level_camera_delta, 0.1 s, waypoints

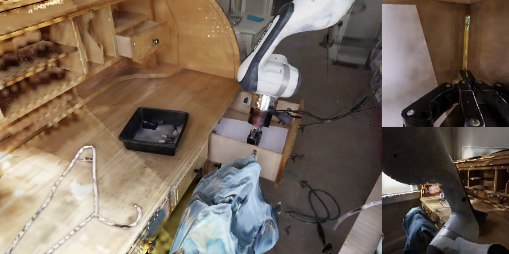R 204 652 692, -20 88 -43, -40 -47 -78, 5. Camera 525, 0 60 80, 100 0 0

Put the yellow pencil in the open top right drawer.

R495504503500499502495
